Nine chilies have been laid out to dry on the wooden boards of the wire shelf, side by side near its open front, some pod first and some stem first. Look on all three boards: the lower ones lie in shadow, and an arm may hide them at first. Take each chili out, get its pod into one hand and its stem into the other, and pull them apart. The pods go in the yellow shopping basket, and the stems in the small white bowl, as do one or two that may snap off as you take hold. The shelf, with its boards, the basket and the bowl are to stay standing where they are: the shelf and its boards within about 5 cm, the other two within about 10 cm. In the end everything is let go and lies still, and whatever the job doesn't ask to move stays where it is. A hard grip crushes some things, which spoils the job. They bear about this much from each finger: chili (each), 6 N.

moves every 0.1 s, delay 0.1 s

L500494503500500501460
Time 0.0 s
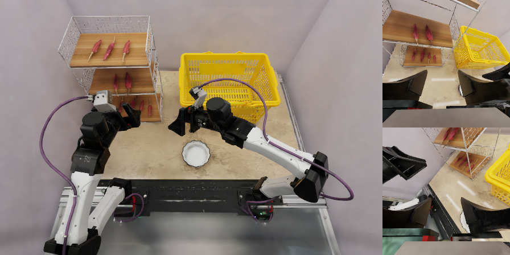C562 R488669348416532543554549569086 L442663356514527595595469494086

L499488506501500503460
L498470515501499506460
L496451521504498510486
L494433526507498513491
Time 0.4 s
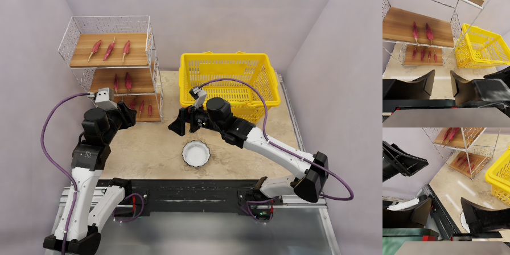C562 R488669348416532543554549569086 L442662359513530594596471496039

L493431526507498515500
L492433525507497516500
L491435524506496516500
L492439523506496516500
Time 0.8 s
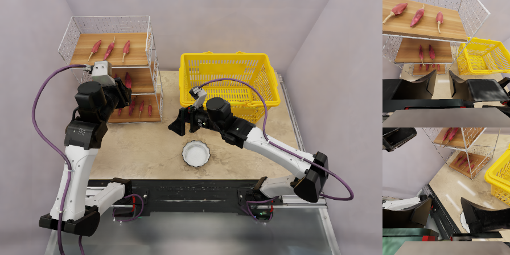C562 R488669348416532543554549569086 L442645368509527596598480496034

L491442522505496517500
L491453513505497514500
L492463507504497512500
L493480499503498508500
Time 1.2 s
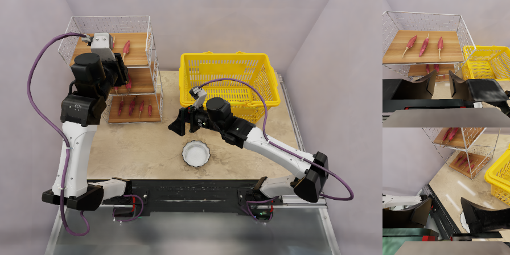C562 R488669348416532543554549569086 L441627379503524597600494499034

L495486496502499506500
L496490495502499504500
L497489495503500503500
L497487495503500502500
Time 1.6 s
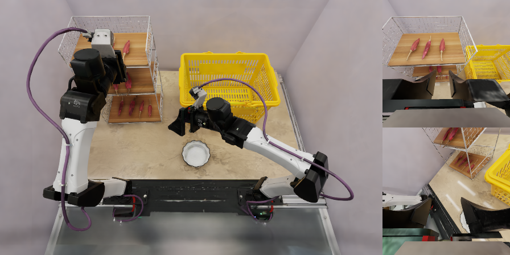C562 R488669348416532543554549569086 L440626379501525597600498499034

L498487496504500502500
L498488496503500501500
L499492497
L500494498
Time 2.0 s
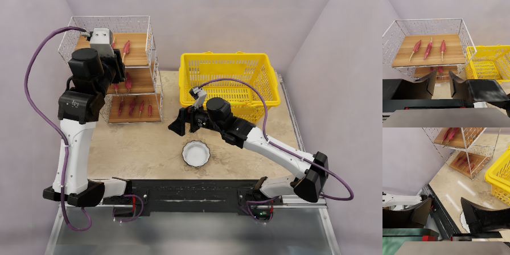C562 R488669348416532543554549569086 L439624379500523597600500500034

L500498499
hold
L500502500
L500502500
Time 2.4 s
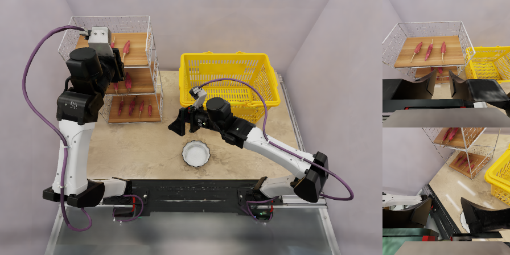C562 R488669348416532543554549569086 L439622378500522598600500500034

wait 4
L500506513500499500487
L499510526500499499487
L499515539501499499491
L499518547501499498500
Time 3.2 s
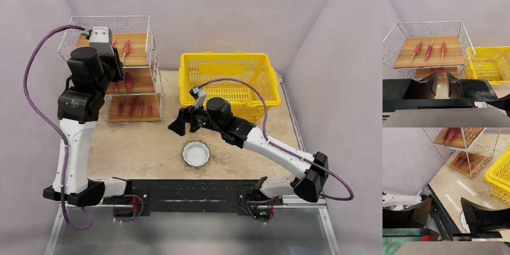C562 R488669348416532543554549569086 L439623380500522598600500500022

L499514538
L499507532502500498500
L500502526504500498500
L499501525504500498500
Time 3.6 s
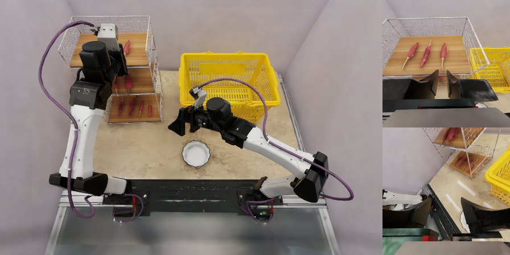C562 R488669348416532543554549569086 L439629391498525597600501502022

L499503524504500498500
L499503519503500498500
L499504515502500498500
L499505513
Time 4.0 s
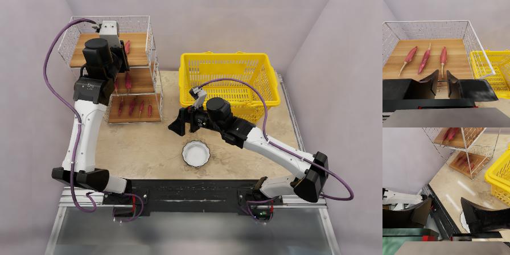C562 R488669348416532543554549569086 L439630396498523597600500502022

L499507514
L498508513
L499511511
L499512509
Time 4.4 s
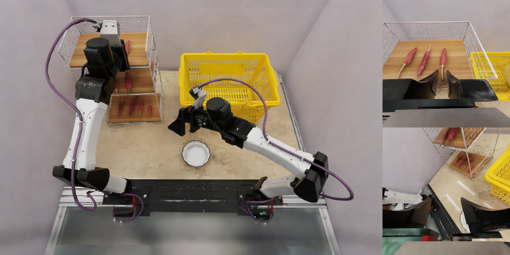C562 R488669348416532543554549569086 L439631398497522598600500503022

L499512507
L499507505
L498504503
L498504501
